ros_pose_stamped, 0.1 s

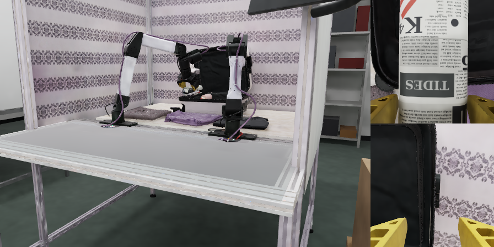R 588 -179 309, 99 11 5, 10 -98 16, 45. L 352 68 164, 51 5 -86, -8 -99 -10, 60. Camera -1213 -687 312, 88 44 -20, 45 -89 0
right_pose: {position: {x: 0.5884, y: -0.1791, z: 0.3093}, orientation: {x: 0.682, y: 0.096, z: 0.725, w: 0.019}}
right_gripper: {position: 0.0447}
left_pose: {position: {x: 0.3519, y: 0.0685, z: 0.1645}, orientation: {x: -0.963, y: 0.051, z: -0.263, w: 0.041}}
left_gripper: {position: 0.0602}

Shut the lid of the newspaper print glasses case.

right_pose: {position: {x: 0.5885, y: -0.1793, z: 0.3094}, orientation: {x: 0.682, y: 0.096, z: 0.725, w: 0.019}}
right_gripper: {position: 0.0446}
left_pose: {position: {x: 0.3970, y: 0.0410, z: 0.1849}, orientation: {x: -0.953, y: 0.049, z: -0.298, w: 0.012}}
left_gripper: {position: 0.0543}
